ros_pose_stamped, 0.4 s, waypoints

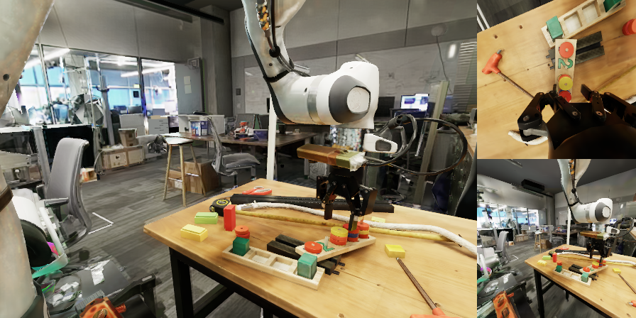R 594 -40 69, -11 1 -99, 16 99 -1, 58. Camera 68 -311 343, 63 75 -21, 76 -65 -2
pose: {position: {x: 0.5941, y: -0.0401, z: 0.0689}, orientation: {x: -0.079, y: -0.995, z: 0.001, w: 0.054}}
gripper: {position: 0.0581}

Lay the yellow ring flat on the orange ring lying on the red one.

pose: {position: {x: 0.5881, y: -0.0439, z: 0.0577}, orientation: {x: -0.077, y: -0.996, z: 0.000, w: 0.054}}
gripper: {position: 0.0584}
